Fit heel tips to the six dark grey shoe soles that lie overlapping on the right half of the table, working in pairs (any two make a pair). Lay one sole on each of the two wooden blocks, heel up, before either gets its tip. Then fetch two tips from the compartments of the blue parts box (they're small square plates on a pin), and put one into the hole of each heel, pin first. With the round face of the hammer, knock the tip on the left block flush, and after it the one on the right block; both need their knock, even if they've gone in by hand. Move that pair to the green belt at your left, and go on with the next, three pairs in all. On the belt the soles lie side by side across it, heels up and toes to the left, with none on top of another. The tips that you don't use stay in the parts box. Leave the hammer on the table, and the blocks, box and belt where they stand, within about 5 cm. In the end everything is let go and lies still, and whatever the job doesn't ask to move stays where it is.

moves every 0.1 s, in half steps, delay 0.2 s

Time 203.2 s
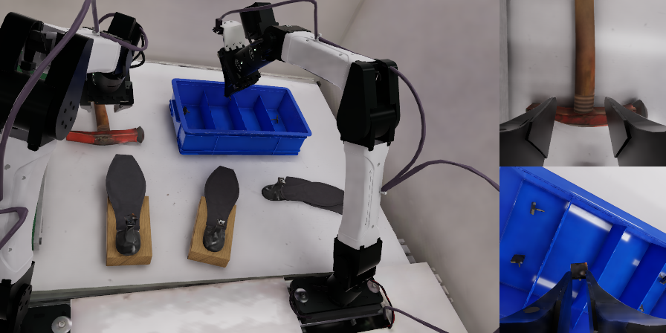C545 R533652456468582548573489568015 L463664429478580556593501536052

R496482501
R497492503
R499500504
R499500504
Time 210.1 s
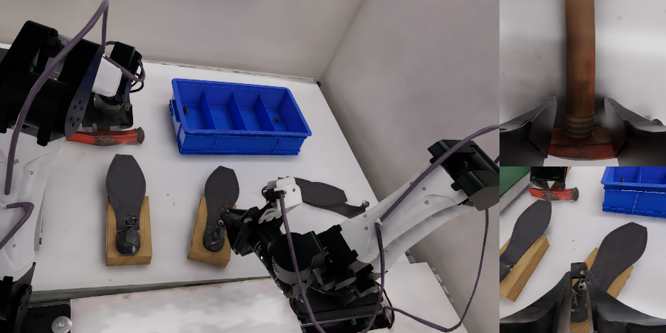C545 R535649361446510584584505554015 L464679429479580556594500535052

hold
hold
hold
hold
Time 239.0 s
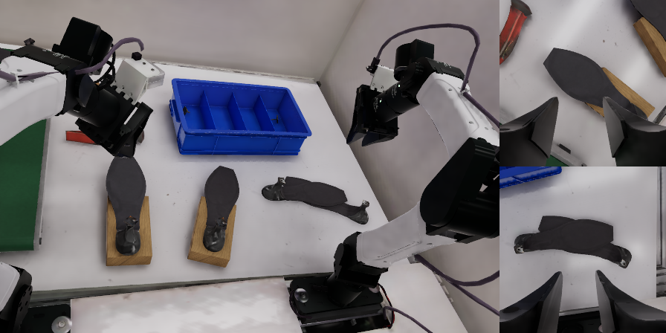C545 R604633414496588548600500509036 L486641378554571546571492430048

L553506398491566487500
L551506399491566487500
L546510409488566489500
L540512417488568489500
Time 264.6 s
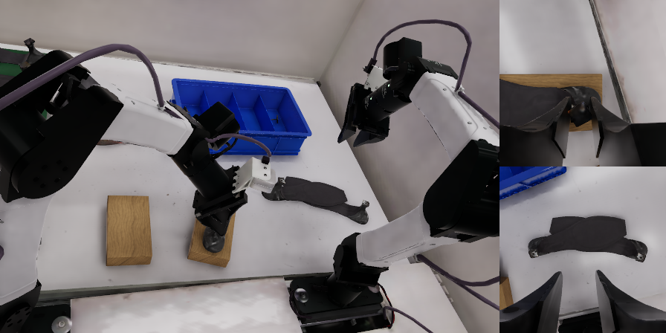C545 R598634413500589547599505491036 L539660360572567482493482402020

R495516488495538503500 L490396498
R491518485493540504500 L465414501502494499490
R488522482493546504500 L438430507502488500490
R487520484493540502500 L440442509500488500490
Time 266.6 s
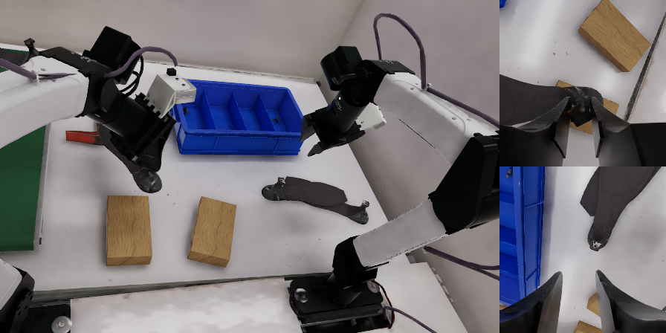C545 R579642408518592535542525413036 L497640375564568535562480424020

R503532482499540496500 L422486538510456502490
R499542481499542496500 L420484539508454502490
R501540482498534493500 L431486534508460502490
R500558485498526493500 L431484534509460504490
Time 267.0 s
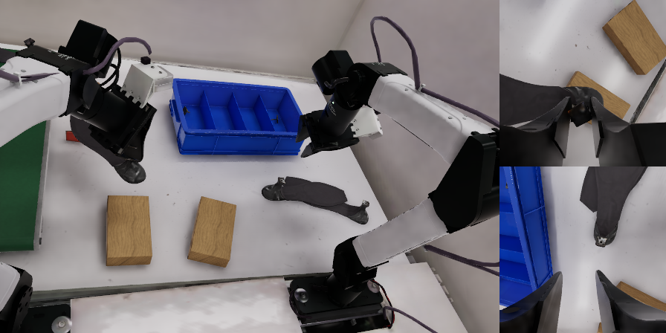C545 R576645407520592533527527408036 L488640378558568545573481435020

R502574492500518492500 L439484530509464504490
R500592492501512490500 L430484532509460504490
R499568498502506490500 L441482528510466502490
R502536507506506493500 L432484532509462504490
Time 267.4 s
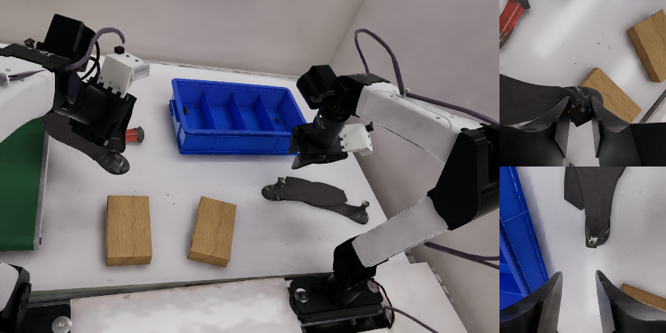C545 R575655404523593527519523405036 L479640382549569553583481448020

R505508512508504494500 L423484534509456504490
R511502507506504493500 L428482533509460504490
R514504502502504490500 L419482535509456504490
R517504498501504490500 L414484538509452504490
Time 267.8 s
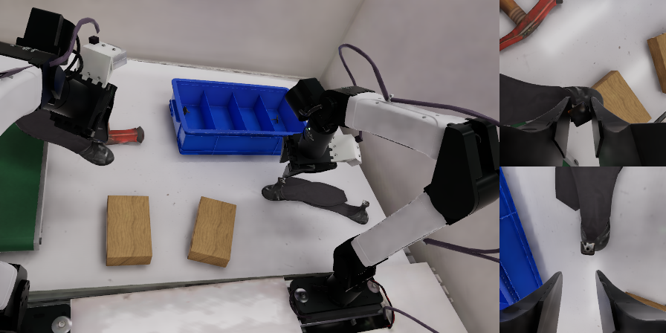C545 R573659405522593529518525405036 L469640385539569561591481463020

R515506498501502490500 L425484534509458504490
R512506495498500491500 L418486539509454506490
R508506494497500495500 L413486542507452506490
R506504493 L422486538507458506490
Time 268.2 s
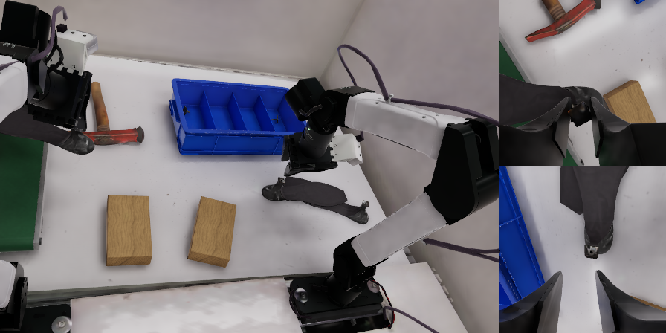C545 R574659406525592530518527405036 L460640388528569567596482479020

R504504493 L411482541509454506490
R503502495 L408472547513450507490
R503502495 L418466545513456507490
R500500498 L423466544515452508490
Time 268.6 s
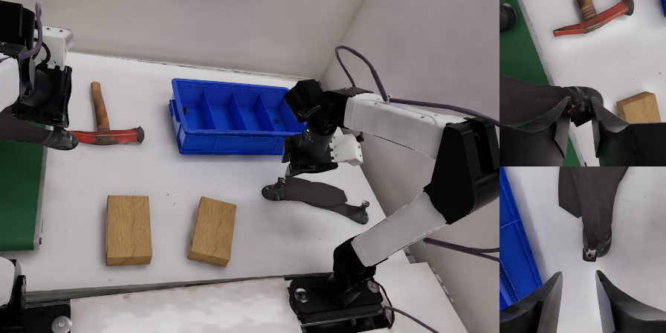C545 R574659405526592530518526405036 L450643391515571569598481498020

L427466541515448508490
L419482541512448509490
L409496543512452509490
L420494537512462509490
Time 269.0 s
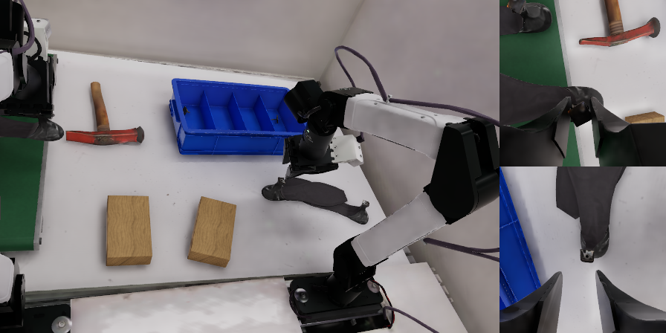C545 R575659405527592529518525405036 L443643394502571570597482516020

L438500532514472510490
L458504526514482510490
L465514522513488507490
L469522517509488506490
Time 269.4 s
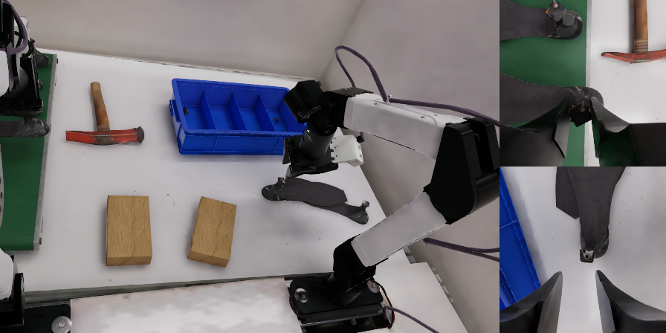C545 R575659405527592529518525405036 L436648397493570571595483527020

L469516515509488506490
L473506516511490507490
L473500516513490507490
L471500515511490507490
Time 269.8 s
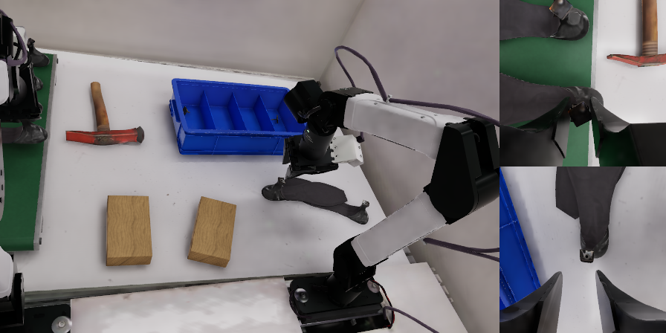C545 R575659405527592529518525405036 L435653397492571570595483528020

L474502514511490507490
L476502514509492506490
L478496513509492506490
L479490511509492506490
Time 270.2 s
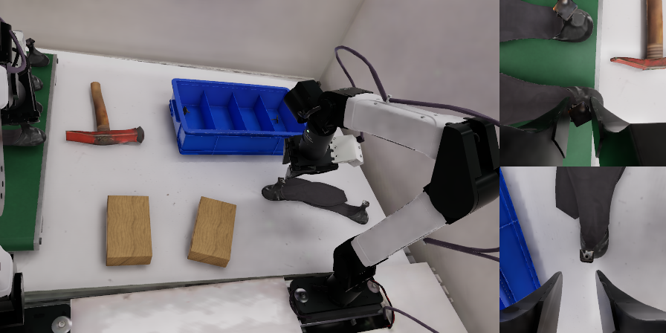C545 R575659405527592529518525405036 L434655398491570571594483528020

L479488511509492506490
L479488509509492506490
L479486509507492506490
L480486507507492506490
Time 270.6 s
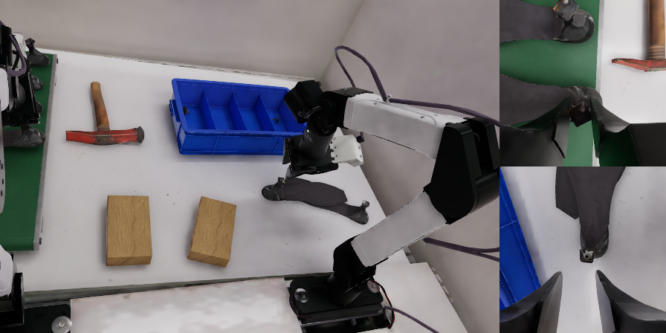C545 R575659405527592529518525405036 L433656398491570571594483528020

L482488508507494506490
L486490507505494505490
L491492504503496503490
L496496501
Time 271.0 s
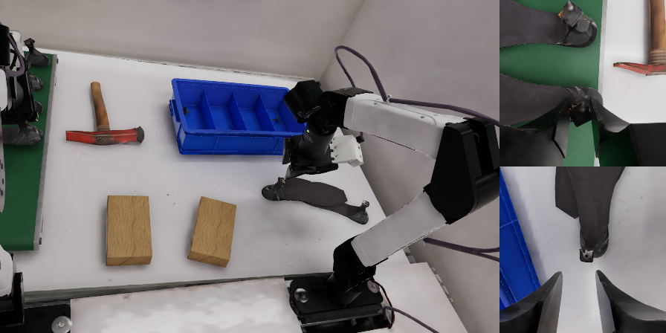C545 R575659405526592529518525405036 L432655399489568573594484530020

hold
hold
hold
hold
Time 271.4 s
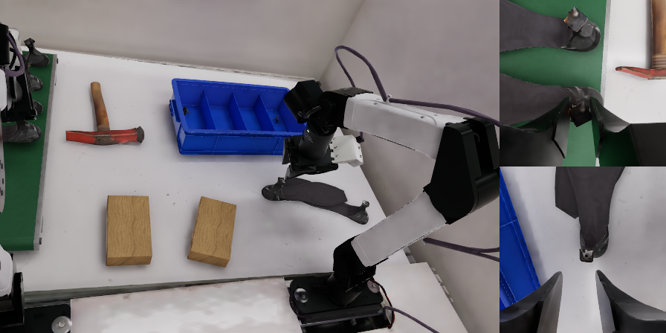C545 R575659405526592529518525405036 L431655399487567573594484531020

hold
R500510500488500497500 L500512502
R500520502476498496500 L498524508
R500532500470498494500 L498532508
R503538495471498493500 L499534506
R505534487475498492500 L499530504
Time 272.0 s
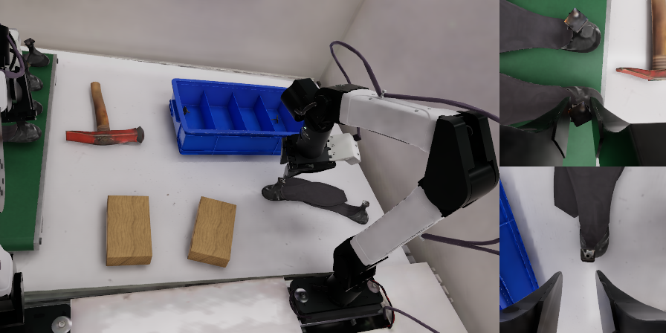C545 R574662407528593522518518403036 L431656400487567573594484531020

R505526487479496493500 L500520502
R505520489485498494500 L499514504
R507516489487498495500 L501512502
R507518489487498495500 L502512500
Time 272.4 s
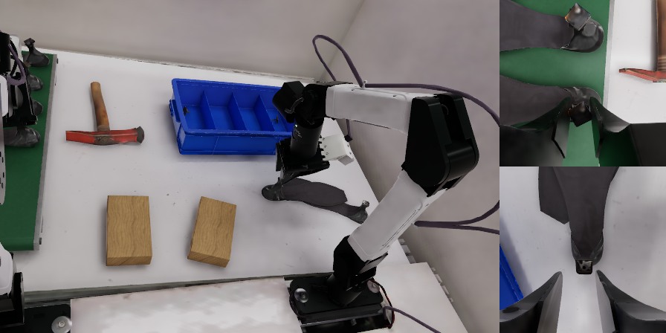C545 R574667406531594513519507402036 L431658400487566574594484531020

R506518491487498495500 L502514499
R506516491489498495500 L502514499
R508510492491498496500 L502512499
R508502492495498497500 L502508499
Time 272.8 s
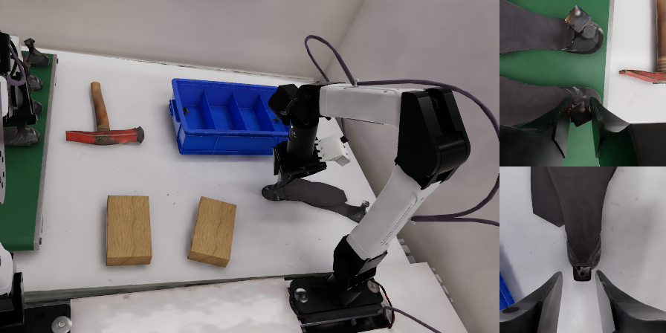C545 R574670406533594508519502402036 L431659400487566574594484531020

R506500493
R506500493
R508500492
R506500493
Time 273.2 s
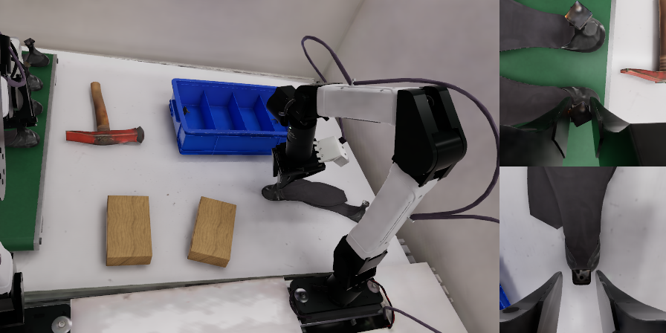C545 R574671406533594508519501402036 L431660400487567573594484531020

R506500493
R505500495
R502500499
hold
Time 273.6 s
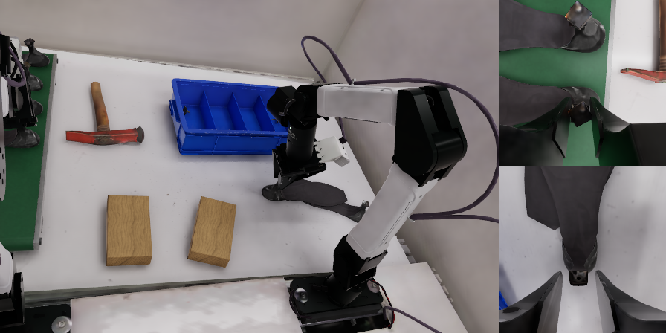C545 R574670405534594507520500402036 L431660400487567573594484531020

hold
hold
R502500500500502500464 L500500500500500500527
R500500500500502500464 L500502500500500500527
R500500500500500500478 L500500500500500502525
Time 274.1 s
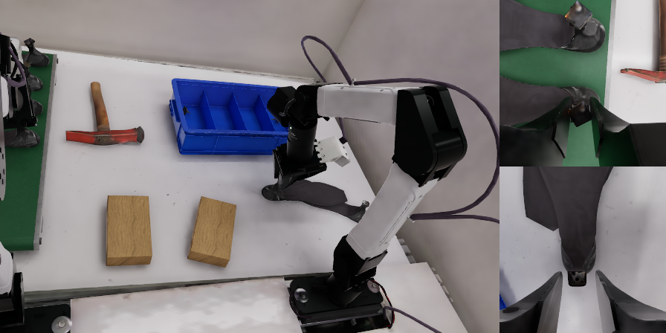C545 R574670405534594506520499402018 L431660400487567573594484531032

R500500500500500500487
R500500500500500500487
R500500500500500500487
hold
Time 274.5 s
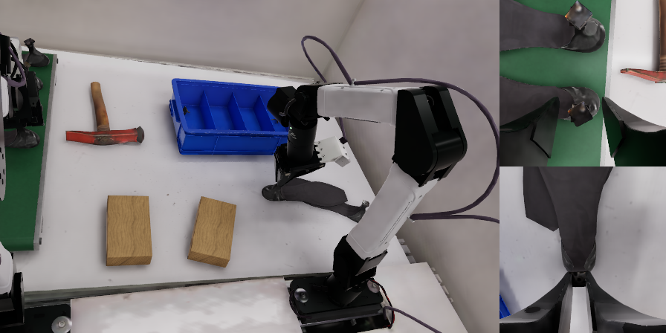C545 R574670405534594506520499402014 L430660400487567573594484531046

R500472500 L499456498
R500444500 L498410500
R498400500 L500366500
R499366498 L499330504
R483370479502494500490 L502376492
R472388458500488500490 L505442479494500499500
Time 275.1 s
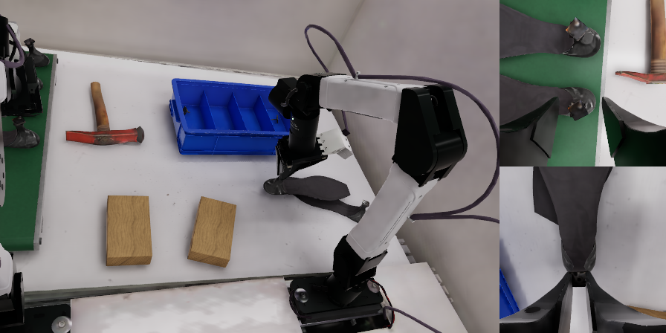C545 R573661407534594506520499402014 L429645403486565575594485531046

R476430448495488497490 L509500471487500495500
R466460446495476497490 L508512475487502495500
R461476453499468498490 L506504485492502498500
R443482450500458500490 L504498491
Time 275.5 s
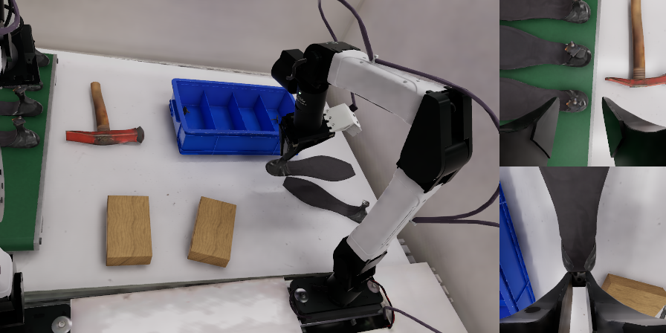C545 R568648402534594508529498404014 L430638401486566574594485531046

R429482449503452503490 L503494495
R442484460503462503490 L502490499
R440484462505462503490 L501488502
R435484463505460503490 L499486506
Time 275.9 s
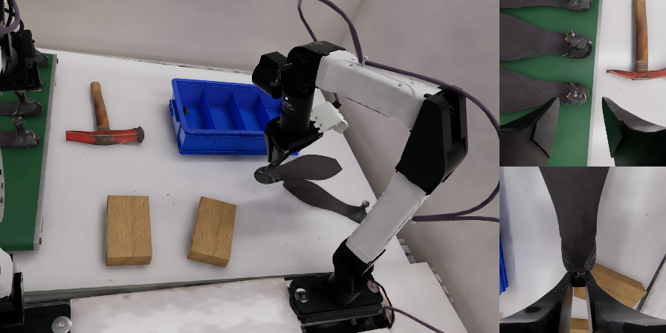C545 R559648395532594513547496412014 L430639400487569572594485532046

R442486467505466503490 L497486505
R437490465503462503490 L499488504
R435494465504462501490 L500492502
R441498471502466500490 L500494502
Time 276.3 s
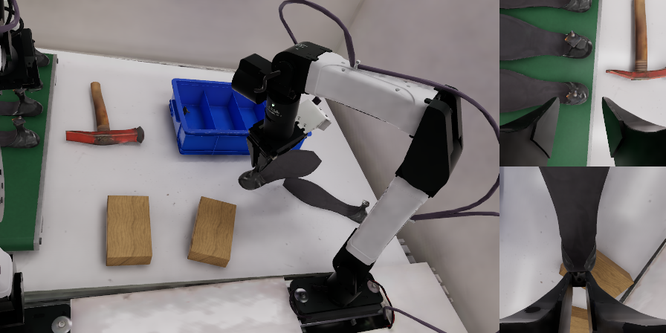C545 R549646388527594520563498422014 L430638400487568572594485531046

R433498464502460500490 L500496502
R430498466504460501490
R439496474503466503490
R430498466505460503490
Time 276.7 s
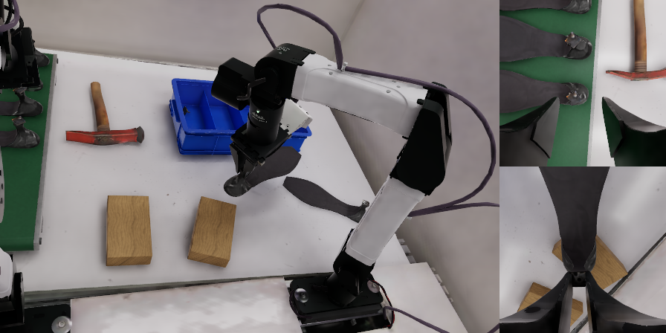C545 R541646383524594523575497434014 L430638400487568572594485531046

R428498467505458503490
R433496472505464503490
R424498468505460505490
R422498468505458505490
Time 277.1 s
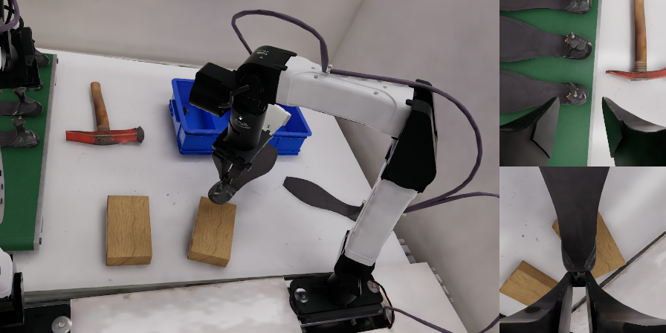C545 R532646376520594526586496449014 L430638400487568573594485531046

R430496474507464506490
R424496468507460506490
R420496465507458506490
R430496474507464506490
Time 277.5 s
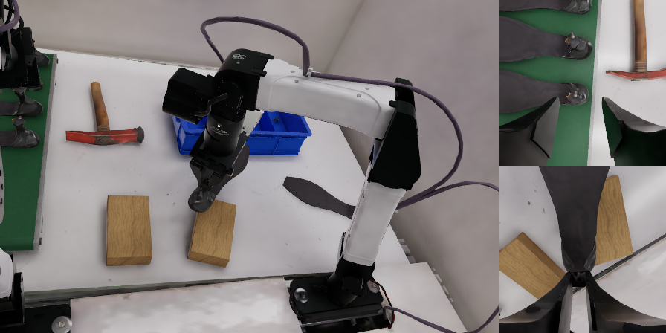C545 R522646370514595529594496467014 L430637400487567573594485531046

R425498469507458506490
R424498466505454505490
R434496475507462506490
R438498476507458506490
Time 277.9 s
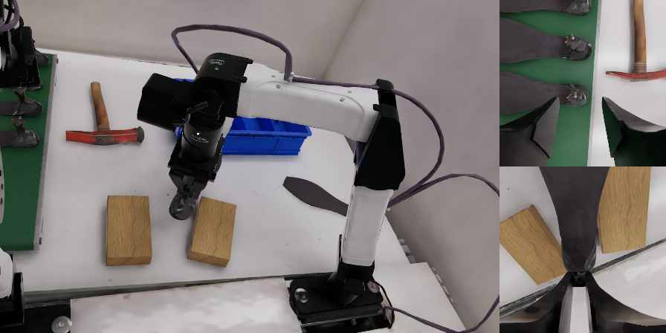C545 R514646365509595530599496483014 L430637400487567573594485531046

R446500478505454505490
R436502475504450507490
R424506468506448510490
R437506473504460509490
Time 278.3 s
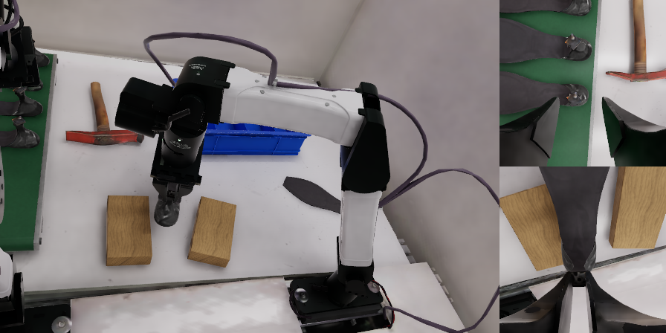C545 R507647361503595531600495503014 L430637400487567573594485531046

R446516478504474509490
R454520484504486509490
R456524485504492509490
R455524482503494511490
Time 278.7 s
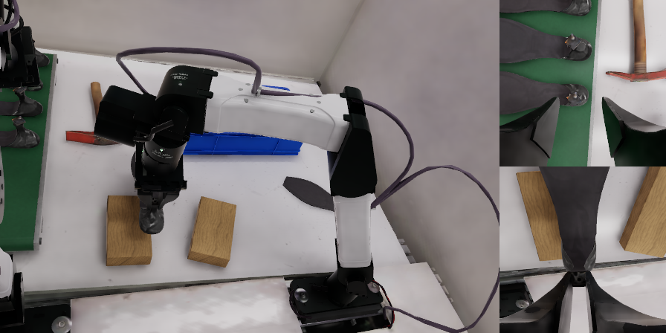C545 R502650358499595531598495518014 L430637400487567573594485531046

R457520483503496511490
R460514488503496513490
R463512491503498511490
R464512489503498511490
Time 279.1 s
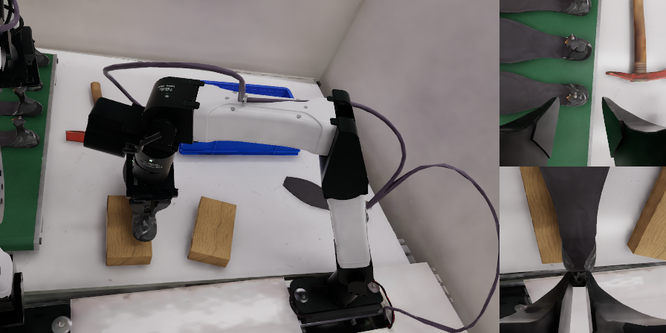C545 R499654356499595531598494520014 L430637400487567573594485531046

R464514487503498511490
R464510487503498511490
R466504489503498513490
R469500492503500513490
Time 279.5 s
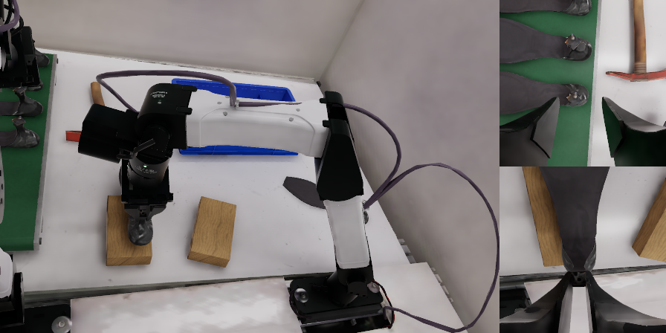C545 R498656355499595531598494520014 L430637400487567573594485531046

R470496494503500513490
R473496493503500511490
R475496494503500511490
R475496494503500511490
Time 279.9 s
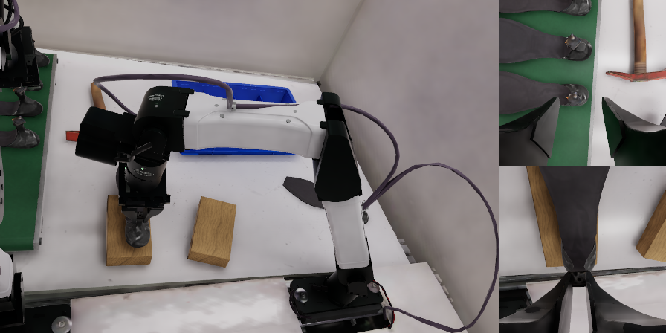C545 R497657355499595531598494521014 L430637400487567573594485531046

R479496495503500511490
R484496498502500507490
R489496501
R497498505
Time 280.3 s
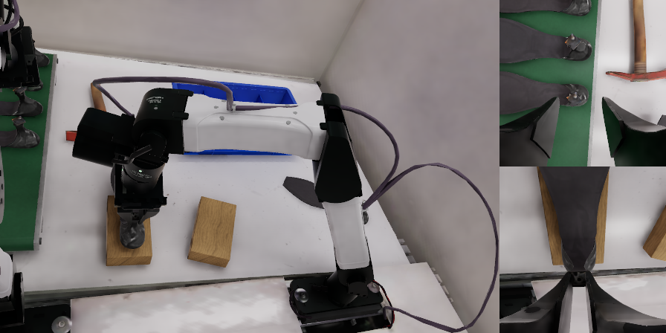C545 R495657353495595532598498521014 L430637400487567573594485531046

R501500504
R503502503
R503502503
R504502501
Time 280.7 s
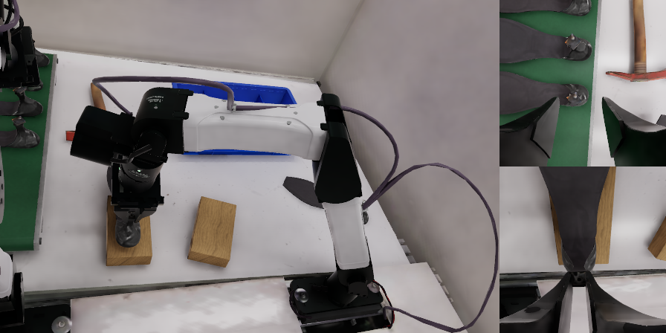C545 R494656354494594532598499521014 L430637400487567573594485531046

R504502501
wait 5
R503510503
R505518503
R505526503
R507530504500502500490
R503524503
R501520504
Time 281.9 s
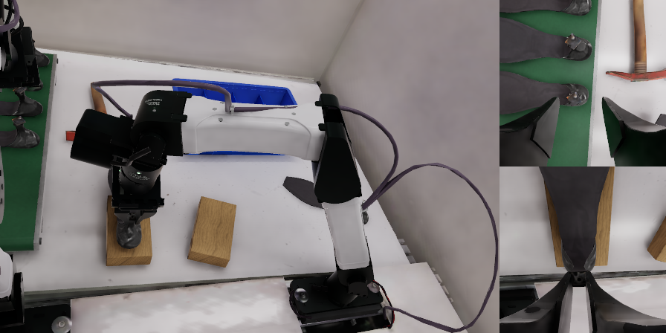C545 R495659354495594533598498521014 L430637400487567573594485531046

R497516503
R499518504
R500514502
R500510502
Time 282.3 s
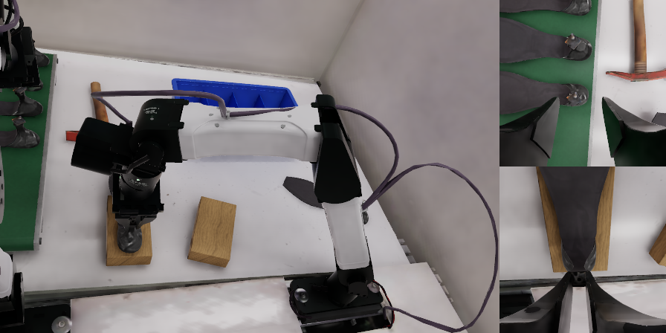C545 R495662354495594533598498521014 L430637400487567573594485531046

R500504502
R501504502
R501504502
R503504503
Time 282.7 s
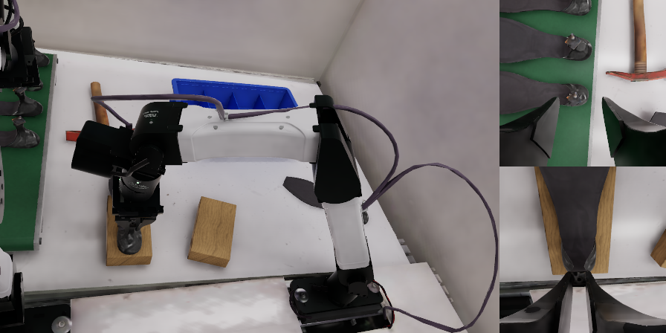C545 R495662354495594533598498521014 L430637400487567573594485531046

R503504503
R501504502
hold
hold
hold
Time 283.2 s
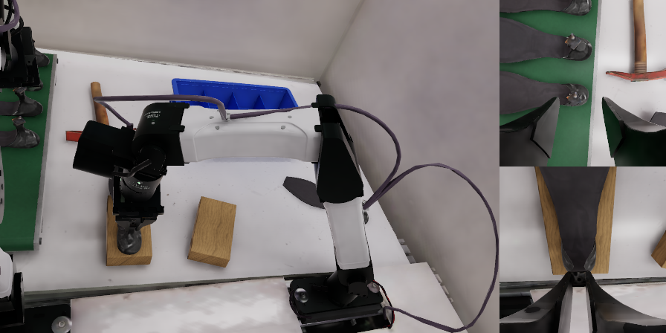C545 R495662354494594533598499521014 L430637400487567573594485531046

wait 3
R502502500500500498527
R502502500500500498527
R502502500500500498524
hold
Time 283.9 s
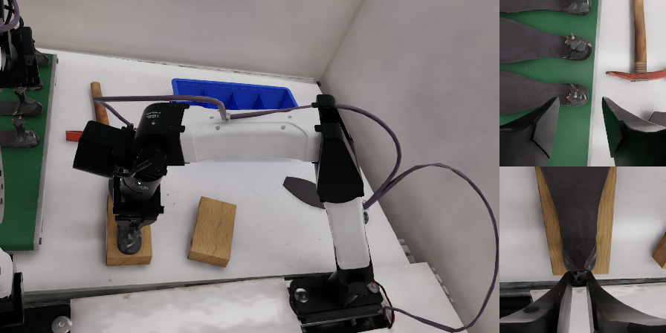C545 R495663354494594533598499520039 L430637400487567573594485531046

R499496498
R499496498
R499496498
R498448500
R500400500
R527378515500492500500
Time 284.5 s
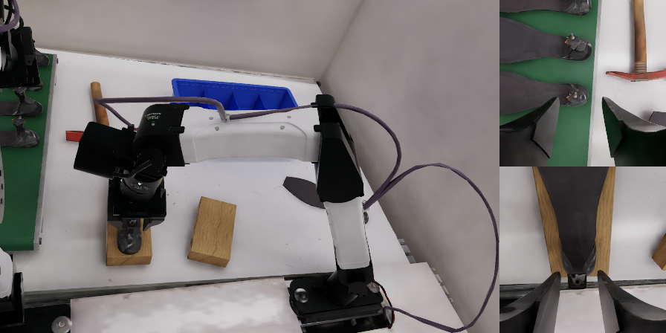C545 R495663354495594533598499520040 L430637400487567573594485531046

R567382529499486496500
R605428541499480487500
R613444550499474487500
R608460546498470491500
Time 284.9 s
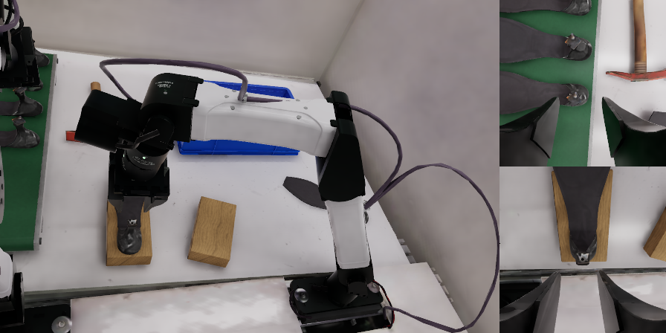C545 R498649358493594533597499522040 L430637400487567573594485531046

R574472527497472497500
R564480525496472501500
R558482525495470503500
R571482530493468502500
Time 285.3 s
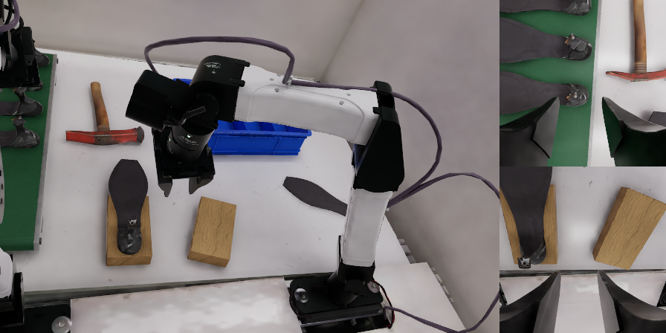C545 R513645366498594534595492530040 L430637400487567573594485531046

R553476526494474507500
R553476526494472509500
R554480524496470507500
R567486529495468505500
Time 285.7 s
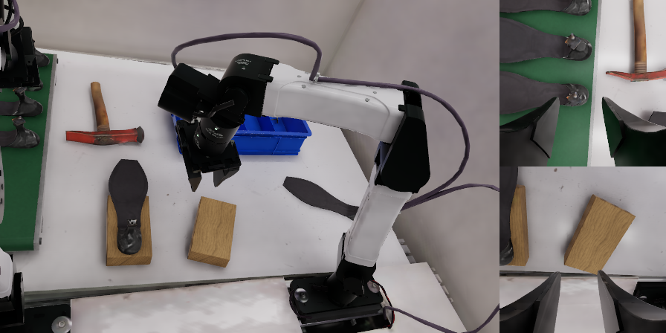C545 R524644372497594533592489538040 L430637400487567573594485531046

R552484524495472505500
R551484526496470507500
R551486526496468507500
R565490529497466505500
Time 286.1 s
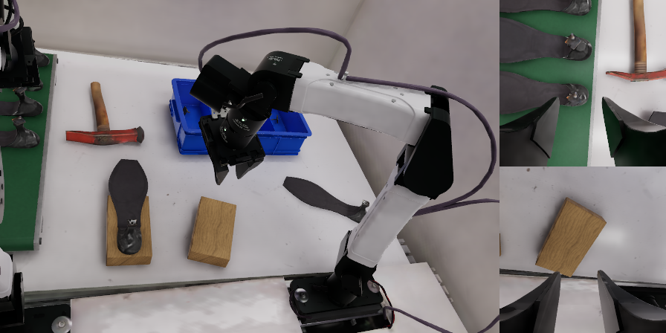C545 R536643379496595531587488548040 L430637400487567573594485531046

R551486526496472507500
R549486525498470508500
R551490526499466506500
R563494529497464505500
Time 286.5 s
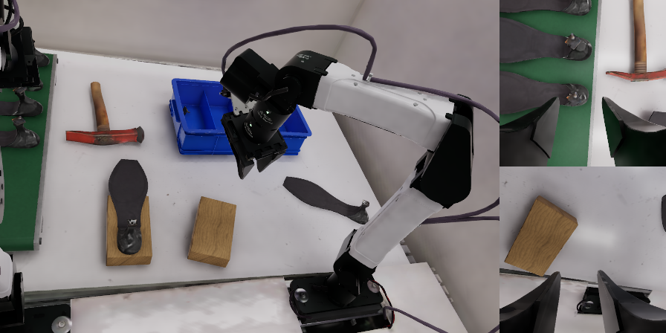C545 R545642384496595530583487554040 L430637400487567573594485531046

R549492525499468506500
R548490523498466508500
R550492523500462506500
R561496526499460506500
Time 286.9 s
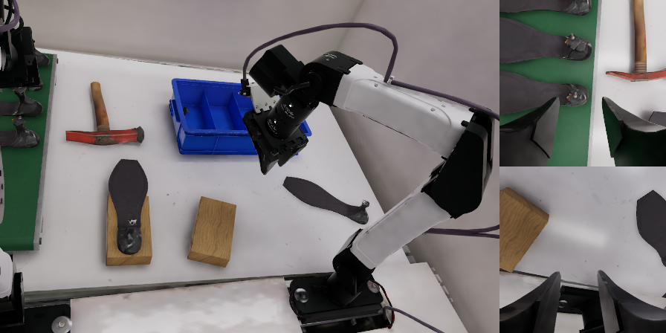C545 R556642390495596529578485561040 L430637400487567573594485531046

R550494521500466506500
R547494518502464509500
R549498517502462509500
R563500520502460507500
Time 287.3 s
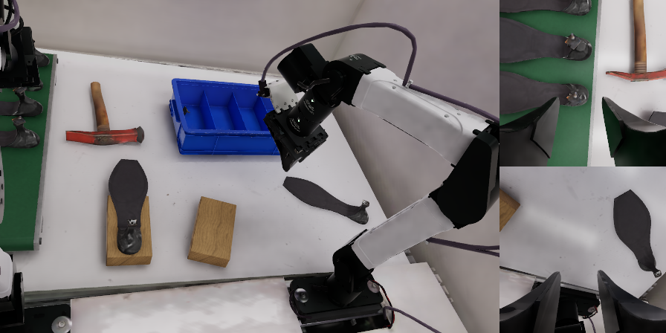C545 R568641394494596527571485569040 L430637400487567573594485531046

R549498519502466509500
R546498516504466509500
R548502514504466509500
R561504513504468509500
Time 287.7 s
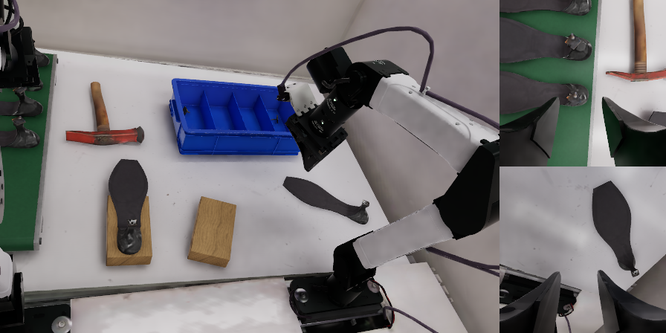C545 R580641398494596526564484575040 L430637400487567573594485531046

R546500512504472509500
R545500509506468510500
R548504506504466509500
R563508504504466509500
